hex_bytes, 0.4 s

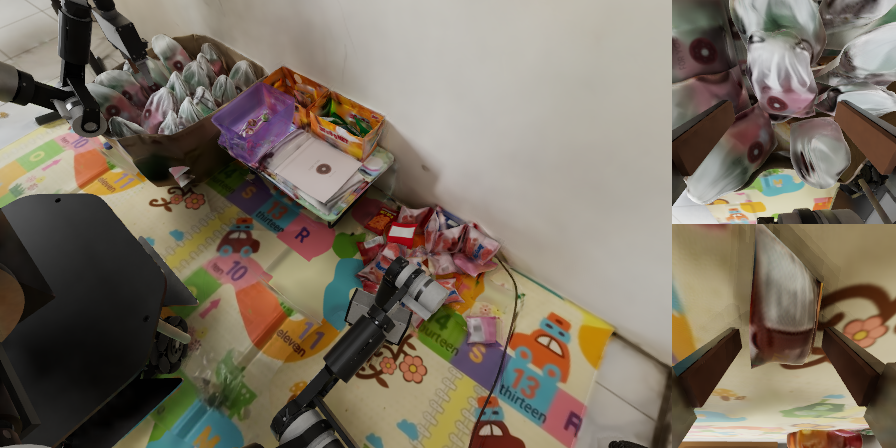R 82 888 160, -15 93 -33, 91 0 -42, 58. L -574 604 870, -2 100 -3, 72 -1 -69, 74. Camera 916, 0 86 51, 100 0 0

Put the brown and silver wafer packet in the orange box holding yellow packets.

7FC80388A7FA8077FC4A2800800800800800800000
